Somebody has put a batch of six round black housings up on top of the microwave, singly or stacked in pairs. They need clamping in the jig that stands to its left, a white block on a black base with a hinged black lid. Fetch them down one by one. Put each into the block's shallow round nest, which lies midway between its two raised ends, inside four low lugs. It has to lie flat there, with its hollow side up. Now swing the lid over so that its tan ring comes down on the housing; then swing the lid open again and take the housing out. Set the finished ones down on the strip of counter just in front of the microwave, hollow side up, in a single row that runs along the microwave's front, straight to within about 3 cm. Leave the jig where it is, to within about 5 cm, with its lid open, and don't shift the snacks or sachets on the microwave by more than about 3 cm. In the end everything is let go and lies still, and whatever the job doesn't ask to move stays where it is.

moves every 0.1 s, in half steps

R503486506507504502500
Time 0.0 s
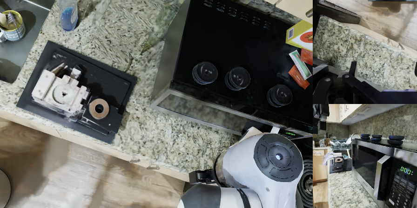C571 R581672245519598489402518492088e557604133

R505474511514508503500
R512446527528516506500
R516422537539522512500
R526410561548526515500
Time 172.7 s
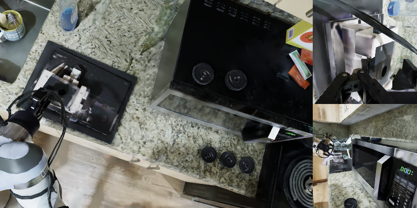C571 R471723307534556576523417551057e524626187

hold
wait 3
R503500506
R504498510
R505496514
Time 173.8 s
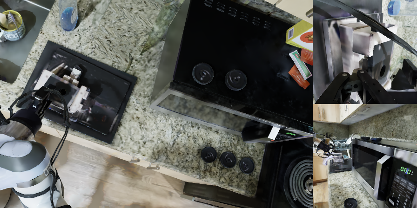C571 R473723308533557575523418552057e524626187

R508466528501502504500
R519448523514520526500
R528432518524536546500
R542420507532550566500
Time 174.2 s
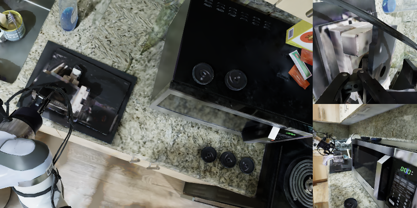C571 R474718309533558575539420545057e526624186

R555414494538558577500
R567422480542564584500
R574432471543568589500
R574450462543570591500
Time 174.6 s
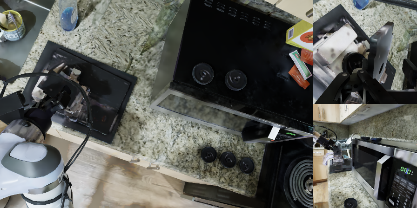C571 R481708306533557575578439512057e531618179

R572466459545570593500
R566478459545570593500
R562484460546570592500
R566492468547568593500
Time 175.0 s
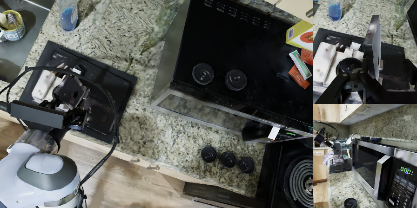C571 R490706299534557575594483471057e536612172

R571498476549568592500
R580510482549566592500
R585518485550566590500
R584536486550564590500
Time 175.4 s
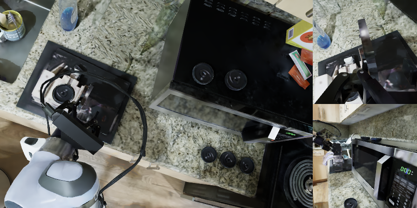C571 R502708296534556575574534441057e541610169

R580550485549562589500
R563562487545554579500
R548566490539546570500
R527564496534536559500
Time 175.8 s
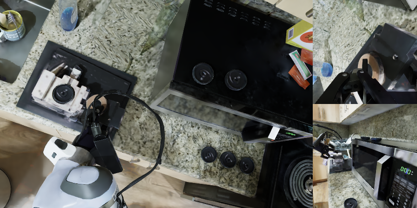C571 R513719292535555576535568435057e542609169

R510562507531530550500
R498556513530530546500
R491554517529530544500
R487540512526526539500
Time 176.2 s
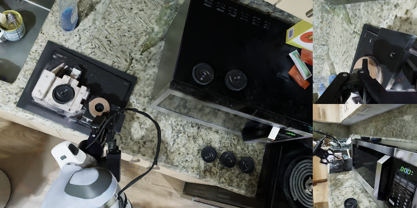C571 R515728289535555576506579440057e541611172

R481528507525520532500
R476514498519512520500
R473504490515506510500
R467484477513504507500
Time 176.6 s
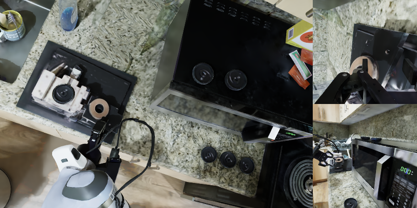C571 R513733286534556576492582443057e540612173

R461470465510504507500
R450438468498512521500
R441410473488520537500
R431402506478522549500
